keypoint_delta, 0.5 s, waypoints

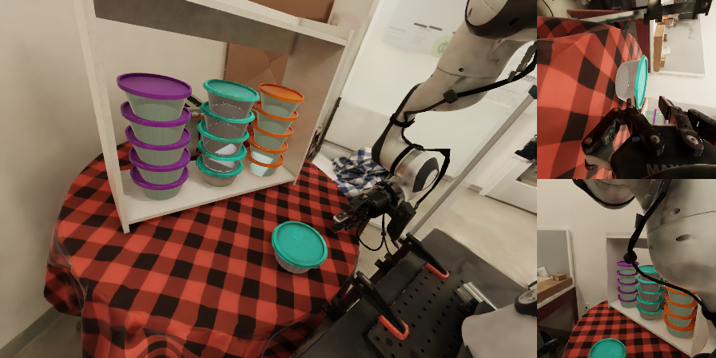R 290 401 441, -82 32 -47, -27 -95 -16, 43. Camera 494, 13 56 82, 97 -24 0

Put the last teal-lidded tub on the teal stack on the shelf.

R460532478501506500498497499
